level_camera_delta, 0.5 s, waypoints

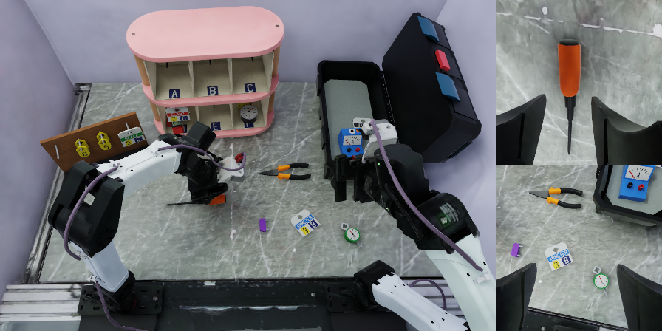R 240 678 389, -18 57 80, 98 0 22, 79. L -91 901 458, 42 91 4, 12 -1 -99, 43. Camera 961, 2 85 52, 100 -2 0

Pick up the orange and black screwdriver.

R500500501500500500499 L507530505499499501501
